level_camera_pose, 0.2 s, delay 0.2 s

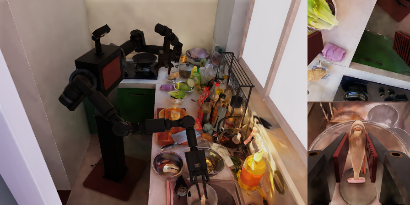R 237 992 652, 16 70 -69, -99 14 -9, 22. L 69 807 1547, -7 97 23, -95 0 -30, 85. Camera 1084, 0 56 83, 100 0 0
R559748413516570431401514491022 L517702637493597523405500470085

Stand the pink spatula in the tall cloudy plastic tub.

R561751416517569429401513489010
